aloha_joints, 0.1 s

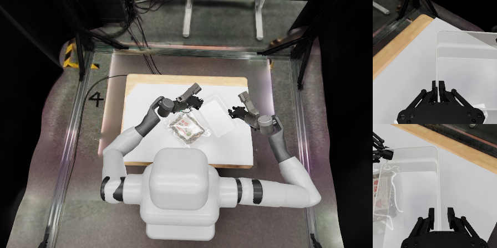R joints -4 67 -8 -114 58 43 12, 433 -263 175, 57 42 -70, 54 -84 -5, 23. L joints -35 19 49 -92 -37 46 -11, 484 -102 165, 41 -71 -57, -84 -54 7, 3. Camera -26 -10 1309, 31 -1 -95, 2 -100 1
[-0.606, 0.336, 0.856, -1.603, -0.639, 0.797, -0.197, 0.04, -0.068, 1.175, -0.136, -1.990, 1.020, 0.753, 0.211, 0.32]

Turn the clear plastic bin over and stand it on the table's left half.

[-0.606, 0.336, 0.856, -1.603, -0.639, 0.797, -0.197, 0.00, -0.029, 1.149, -0.176, -1.978, 0.999, 0.762, 0.207, 0.00]
